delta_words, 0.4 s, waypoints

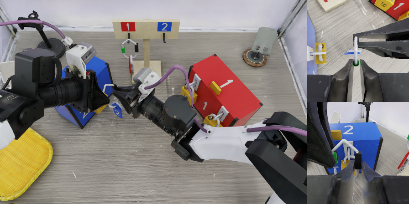R -84 539 330, -80 -8 59, 60 0 80, 10. L -123 531 304, 63 56 53, 76 -33 -56, 10. Camera 720, 2 88 48, 100 -2 0

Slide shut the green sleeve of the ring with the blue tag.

R left 1 near 1 tipaway 0 close 10 L right 4 down 15 near 2 tipaway 0 close 7
